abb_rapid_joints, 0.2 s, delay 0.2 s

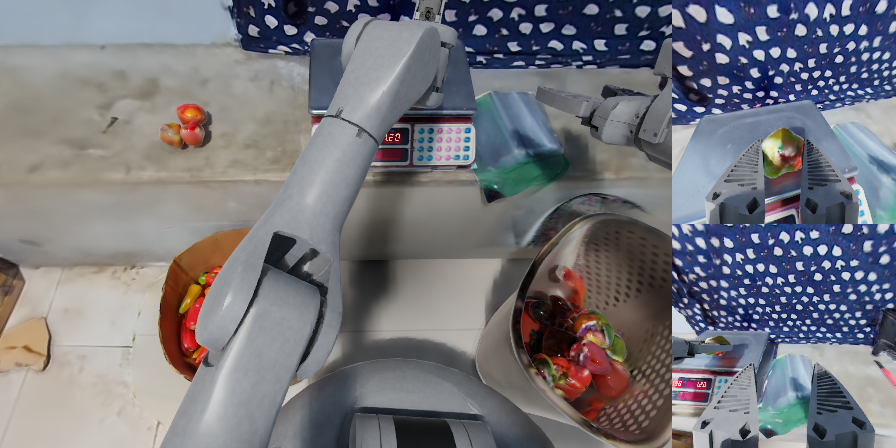R joints -6 -51 -25 -111 100 -55 -52, 719 -221 685, 85 11 -52, 12 -99 -2, 101. L joints -17 0 32 -50 -51 59 28, 843 23 610, 74 -13 -66, -18 -98 -1, 71. Base. Camera 237 140 1117, 46 3 -89, 6 -100 0
T_ROB_R: MoveAbsJ [-6.3,-50.8,-24.9,-110.6,100.0,-55.1,-52.2], vmax, fine, tool0;
T_ROB_R: g_MoveTo 100.6;
T_ROB_L: MoveAbsJ [-17.1,0.4,32.2,-50.2,-50.5,59.0,28.4], vmax, fine, tool0;
T_ROB_L: g_MoveTo 71.2;
Set_base [0.0,0.0,0.0];

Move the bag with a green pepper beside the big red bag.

T_ROB_R: g_MoveTo 102.2;
T_ROB_L: MoveAbsJ [-18.3,0.2,31.2,-51.0,-51.3,60.9,29.6], vmax, fine, tool0;
T_ROB_L: g_MoveTo 63.9;
